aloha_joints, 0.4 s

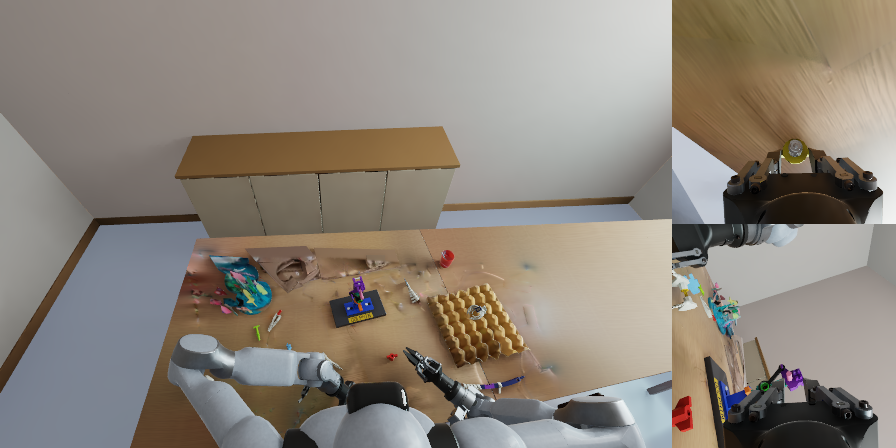R joints -14 11 -88 107 -33 9 66, 330 -184 166, 68 72 16, 11 -31 95, 22. L joints -13 -45 89 -119 146 -23 -25, 198 -23 12, -20 -53 -82, 93 -36 0, 31. Camera -54 53 1290, 66 -1 -75, -4 -100 -2
[-0.224, -0.786, 1.547, -2.080, 2.545, -0.401, -0.442, 0.34, -0.251, 0.198, -1.540, 1.860, -0.577, 0.154, 1.152, 0.24]

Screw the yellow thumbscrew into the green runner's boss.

[-0.240, -0.775, 1.540, -2.104, 2.535, -0.417, -0.448, 0.00, -0.251, 0.198, -1.540, 1.860, -0.577, 0.154, 1.152, 0.24]
